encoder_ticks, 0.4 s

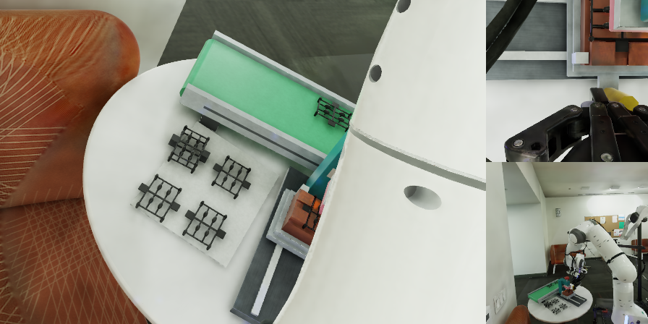R joints -10 35 -45 -129 64 139 24, 317 -411 62, 21 12 -97, 78 -62 10, 1. Camera 0 197 702, 52 -50 -69, -30 -86 40
1939,2442,1539,584,2772,3632,2316,1

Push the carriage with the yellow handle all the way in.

1961,2409,1515,544,2765,3643,2307,0
